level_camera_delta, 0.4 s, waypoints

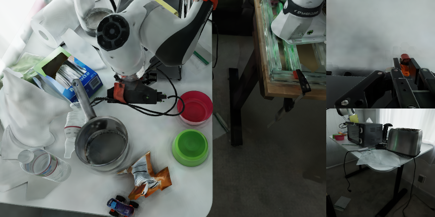R -91 615 421, 4 95 30, -100 2 5, 20. Camera 663, -1 88 47, 100 2 0

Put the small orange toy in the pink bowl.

R617462450500438503481
